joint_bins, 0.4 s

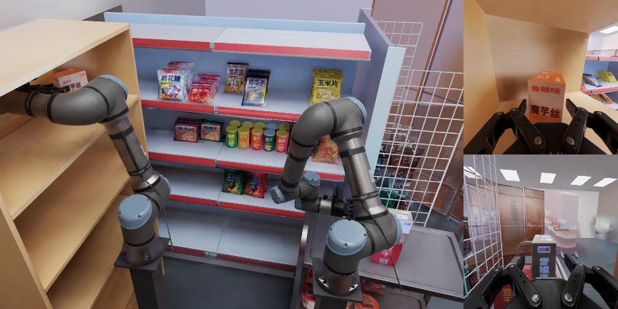R joints -56 -130 -126 -105 40 179, 353 -532 255, -10 -99 1, -99 10 2, 87. L joints -3 -107 -71 -158 15 155, 420 831 713, 95 -29 -11, -29 -96 2, 88. Camera -843 -132 1272, 83 14 -54, 17 -99 0

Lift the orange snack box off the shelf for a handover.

128 128 128 128 128 128 255 126 127 129 127 127 131 254
